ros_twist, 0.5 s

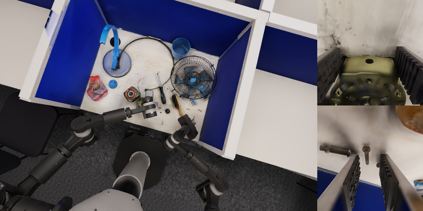R 500 -275 20, 36 -34 -87, 69 73 1, 21. L 531 26 20, 1 0 -100, -97 -22 -1, 55. Camera 435 -57 1228, 9 2 -100, 28 -96 0

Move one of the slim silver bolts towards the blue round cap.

right_twist: {linear: {x: 0.000, y: 0.001, z: -0.007}, angular: {x: 0.00, y: 0.00, z: 0.00}}
right_gripper: {position: 0.020}
left_twist: {linear: {x: 0.000, y: 0.000, z: 0.000}, angular: {x: 0.00, y: 0.00, z: 0.00}}
left_gripper: {position: 0.035}
